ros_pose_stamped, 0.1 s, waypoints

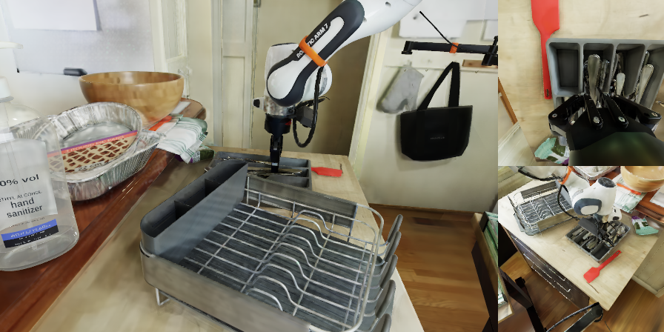R 634 -209 51, -1 0 -100, -26 97 0, 19. Camera 381 608 451, 35 -84 -43, -92 -40 3
pose: {position: {x: 0.6336, y: -0.2086, z: 0.0514}, orientation: {x: 0.129, y: -0.992, z: 0.002, w: 0.007}}
gripper: {position: 0.0188}

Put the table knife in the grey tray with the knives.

pose: {position: {x: 0.6338, y: -0.2066, z: 0.0511}, orientation: {x: 0.127, y: -0.992, z: -0.003, w: -0.002}}
gripper: {position: 0.0297}
